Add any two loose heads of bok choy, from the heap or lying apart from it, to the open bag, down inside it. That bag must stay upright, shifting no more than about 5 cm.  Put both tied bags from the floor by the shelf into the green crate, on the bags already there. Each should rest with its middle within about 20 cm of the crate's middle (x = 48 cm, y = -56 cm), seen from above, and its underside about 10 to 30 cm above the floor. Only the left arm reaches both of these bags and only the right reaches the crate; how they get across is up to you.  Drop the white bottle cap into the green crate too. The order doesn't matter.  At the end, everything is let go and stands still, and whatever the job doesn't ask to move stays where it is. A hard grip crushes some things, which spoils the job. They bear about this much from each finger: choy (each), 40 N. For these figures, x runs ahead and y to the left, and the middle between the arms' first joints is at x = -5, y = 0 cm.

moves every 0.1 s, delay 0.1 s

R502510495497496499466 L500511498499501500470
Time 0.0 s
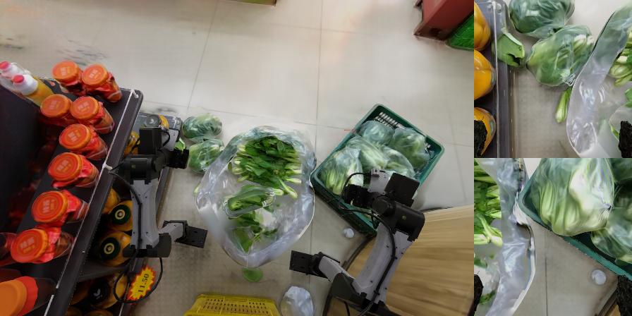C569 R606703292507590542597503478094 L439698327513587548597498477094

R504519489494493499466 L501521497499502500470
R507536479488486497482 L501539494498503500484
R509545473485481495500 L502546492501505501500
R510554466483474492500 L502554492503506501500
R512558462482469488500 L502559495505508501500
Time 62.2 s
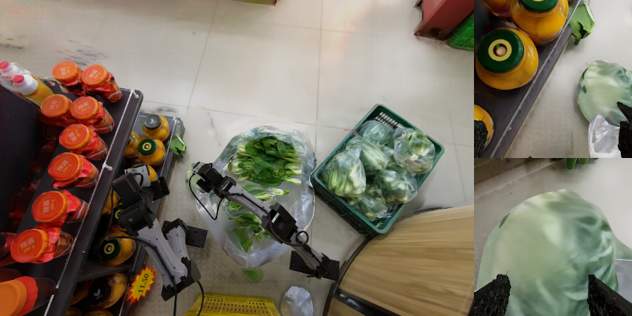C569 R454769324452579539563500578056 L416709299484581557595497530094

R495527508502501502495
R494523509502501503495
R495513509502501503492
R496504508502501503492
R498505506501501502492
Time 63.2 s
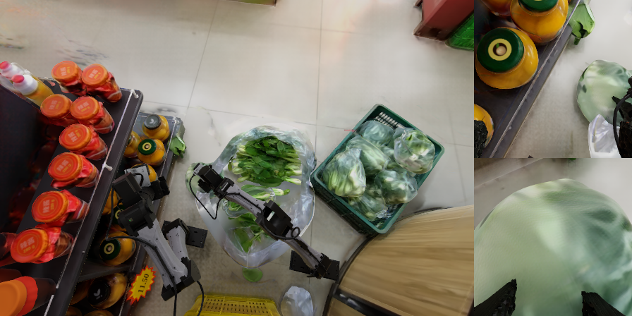C569 R452778327450577540563500578034 L417709299484581557595497530094

R502505501500501500492
R502505500500501499492
R502505499500500499492
R502505498499500499492
R502505498499500499492
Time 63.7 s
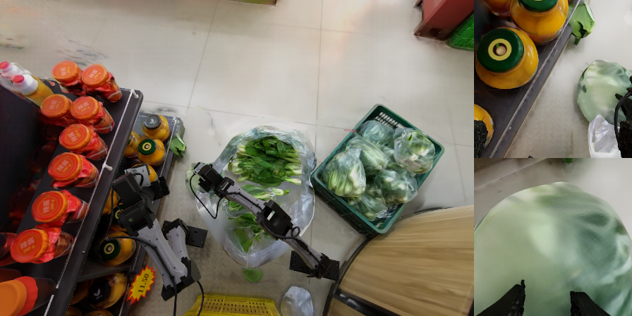C569 R452778328450577541563500578024 L417709299484581557595497530094

R502505498499500499492
R502505498499500499492
R502505498499500499495
R502505498499500499506
R502505498
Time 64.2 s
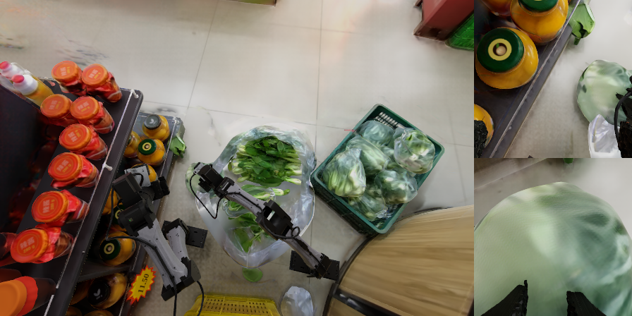C569 R452778328450576541563500578021 L417709299484581557595497530094

R502505498
R502495498
R502484498
R502467498
R502451498
R503429500
R502407503501501502500
R505388513505503507500
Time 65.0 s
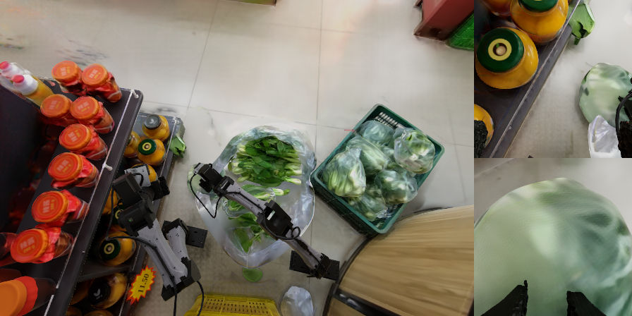C569 R455777325456582536563500578021 L417709299484581557595497530094

R505372523510504513500
R510361534515506517500
R518349543517508521500
R522340548520509523500
R524329548523509525500
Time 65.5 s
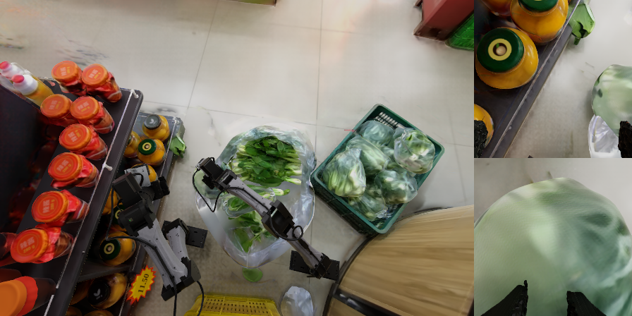C569 R463770328463588532566501575021 L417709299484581557595497530094

R516328541524508525500
R517334538525508523500
R509351529524506521500
R502368517522503520500
R498379509520501518500
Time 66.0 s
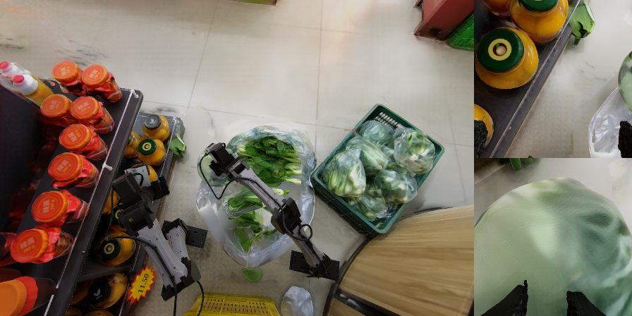C569 R471754340462583540573501568021 L417709299484581556595497530094

R494382505519500518500
R493381506520500519500
R491380507521500520500
R491381507521500520500
R491387507520500519500
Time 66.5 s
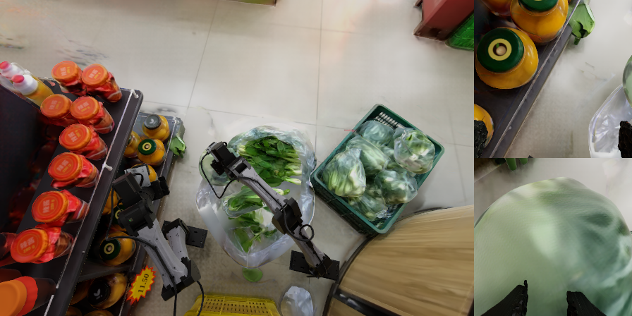C569 R473751340462583540574501568021 L417709299484581556595497530094

R491402507518500517500
R493424506514500514500
R496451503510500509500
R500476502505500504500
R500495501
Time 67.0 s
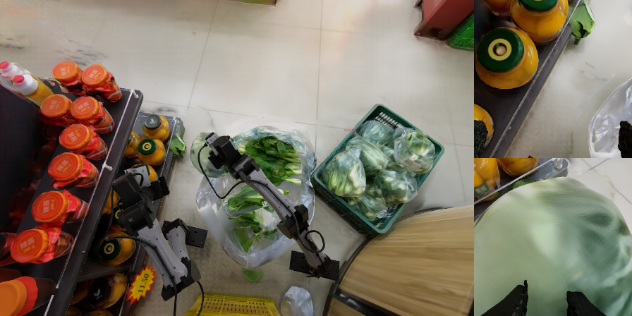C569 R470723342449568553573501568021 L417709299484581556595497530094

R500506501
R500508501
R512506503498503498500
R523503506498505498500
R546500510497510497500
R564492513496513497500
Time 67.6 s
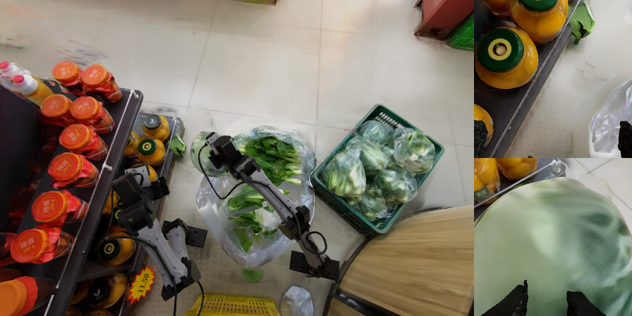C569 R471724341451569553574501568021 L417709299484581556595497530094

R584480521497518498500
R594472526498521499500
R599475523497523498500
R597484517495522497500
R593497508491521496500
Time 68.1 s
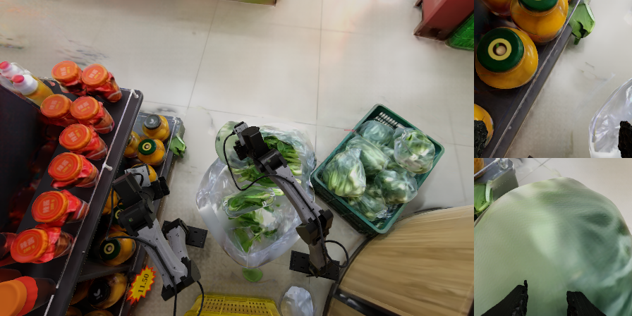C569 R502714350464569563586500551021 L417709299484581556595497530094

R590508503488520496500
R591514498487520496500
R592514496487520496500
R594512492488521497500
R594509490490521498500
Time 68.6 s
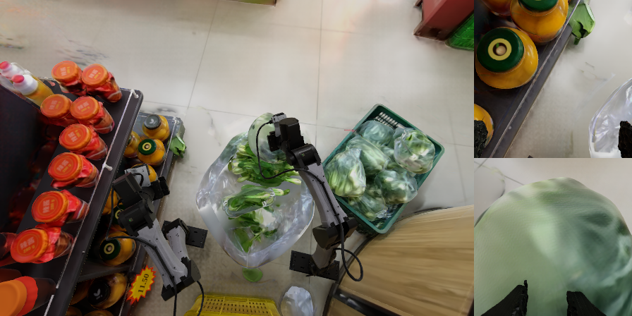C569 R537708355481572567596499528021 L417709299484581556595497530094

R592510486491521499500
R591512484491521500500
R589515482491520500500
R588518481491520501500
R587519481490520501500
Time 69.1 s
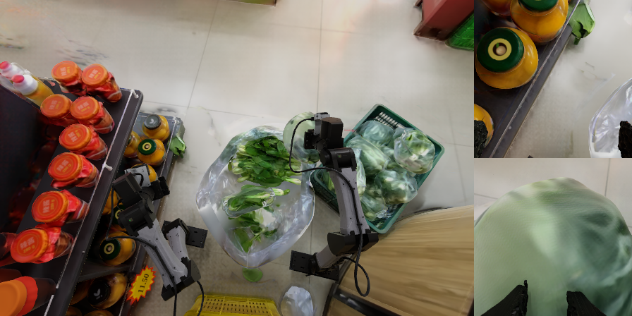C569 R574704352500572569600499500021 L417709299484581556595497530094

R586519480491519502500
R584520479491518502500
R582520477492517503500
R579523474492517503500
R577525472492516504500
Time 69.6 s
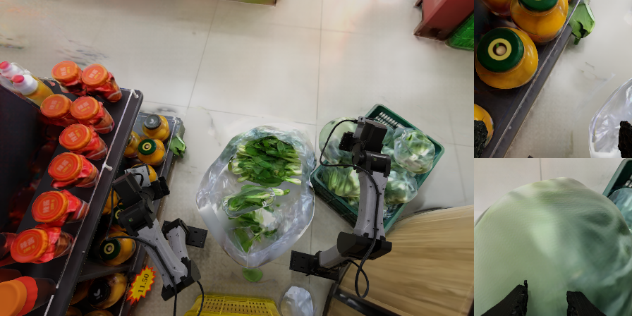C569 R612703347521573565596499471021 L417709299484581556595497530094

R575530469492515504500
R573534468493515504500
R568540467493514505500
R563540468495513505500
R548539476497509504500
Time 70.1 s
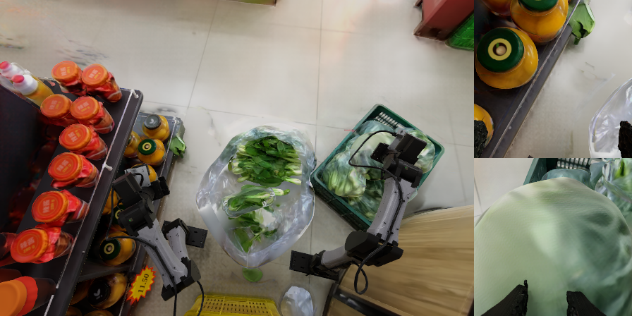C569 R645709333537575555584498446021 L417709299484581556595497530094

R536538484498506504500
R519541493499502504500
R508542499500499504500
R500544502500498504500
R498541502500497504500
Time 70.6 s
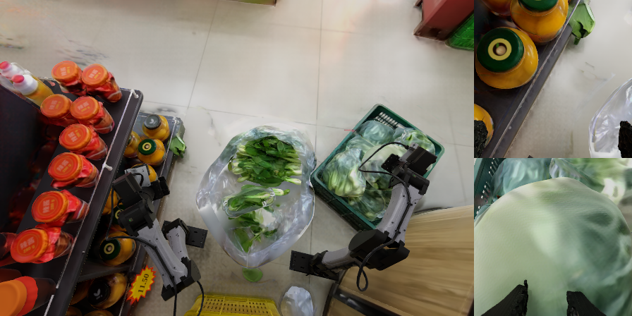C569 R658721326542576549578497438021 L417709299484581556595497530094

R497530502500498503500
R497527501498498505500
R497526500497498505500
R497525499497498506500
R496525499497498506500
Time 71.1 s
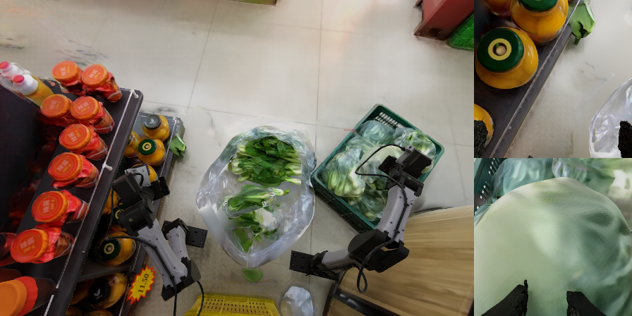C569 R658723326543574551578497438021 L417709299484581556595497530094

R496525499497498506500
R495524499497498506500
R494523499497498506500
R494521498496498506500
R493519498496499506500
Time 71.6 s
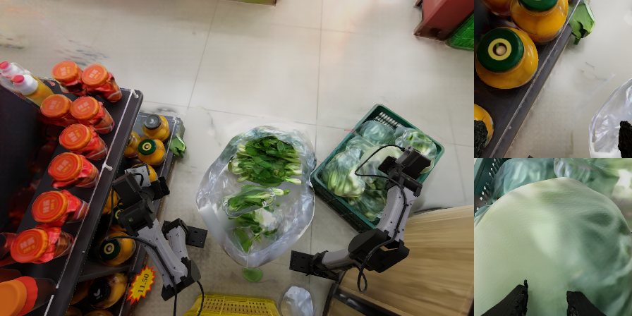C569 R659725327543573553579498439021 L417709299484581556595497530094

R494518497495499506500
R494518497495500505500
R495517496495500505500
R495517496495500505500
R495517496495500505500
R495516497495500505500
R495516496496500505500
R495516496496500505500
R495515496496500504500
R495514496496500504500
R496514496496500504500
R496514496496500504535
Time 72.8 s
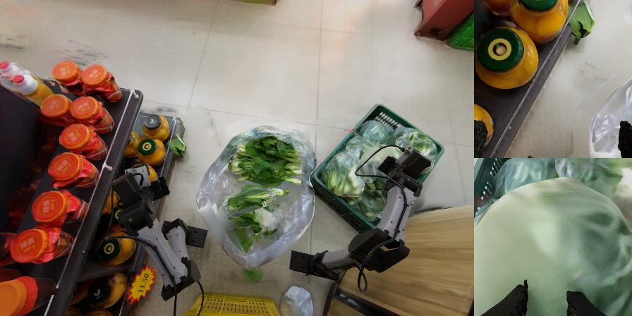C569 R659725327542574553579499439021 L417710299484581556595497530094

R496514496496500504535
R497513495495501503521
R503513491493503501500
R504513490493503500500
R504512489493503500500
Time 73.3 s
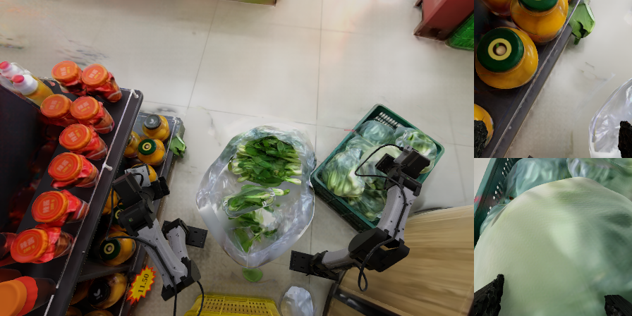C569 R657725329538574556581503441055 L417710299484581556595497530094

R504512489494503500500
R504512489494503500500
R500503486494503500500
R496493482494503500500
R491476476495503500500
R486461469495503500500
R479447463498503498539
R475434460502503494539
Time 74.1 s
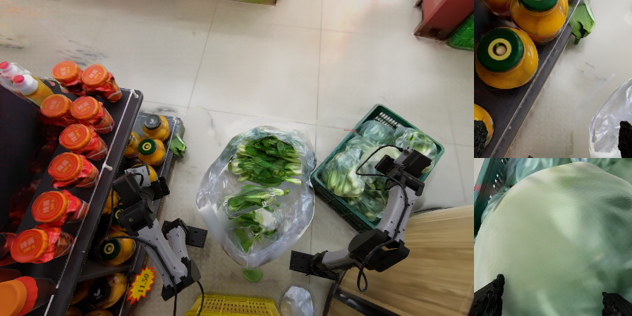C569 R653725324532581549581504441073 L417710299484581556595497530094

R469418461511505488521
R464410462517506483500
R461418464519507481500
R464431466518508482500
R477446472516509484500
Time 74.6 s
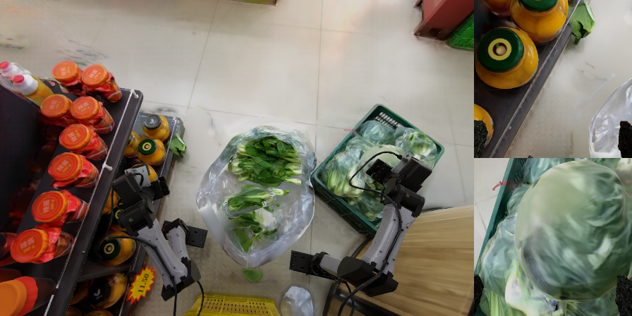C569 R637706312538574556580503441093 L417710299484581556595497530094

R487454478514510485500
R499461485513509487500
R506464490512508488500
R510465493511507489500
R509464495512506489500
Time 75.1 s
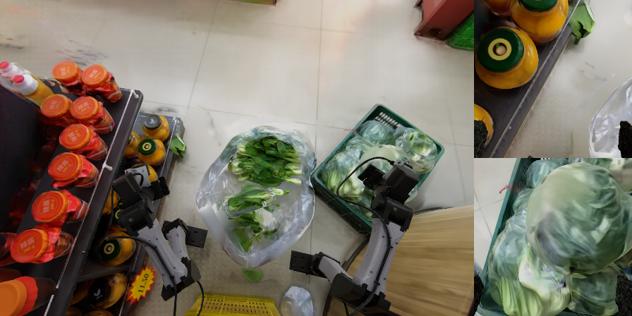C569 R630702307544570556578501438093 L417710299484581556595497530094

R508464495512505489500
R508464496512505490500
R507466497511504490500
R506472500510503492500
R504481502507501495500
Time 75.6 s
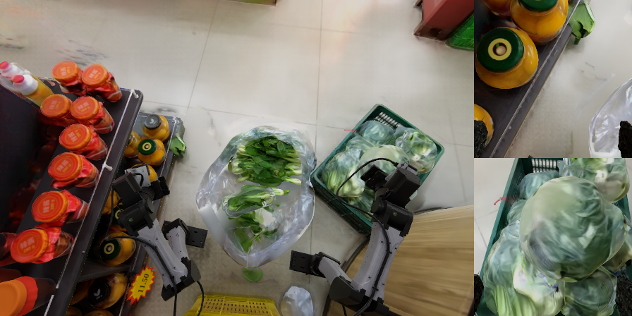C569 R631695305552563559575500434093 L417710299484581556595497530094

R503490504504500497500
R502497503
R501500502
hold
R499502500
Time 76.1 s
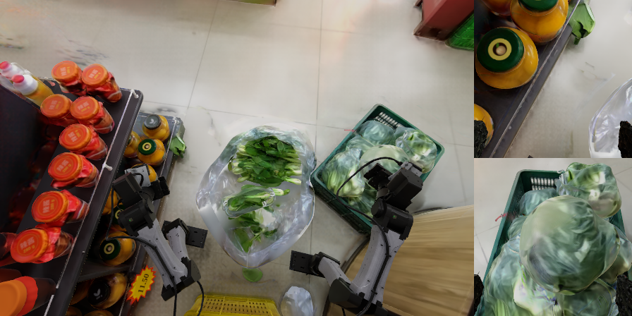C569 R632692306554558561575500434093 L417710299484581556595497530094

R499503500
R499503500
R500503500
R499503500
R499503500
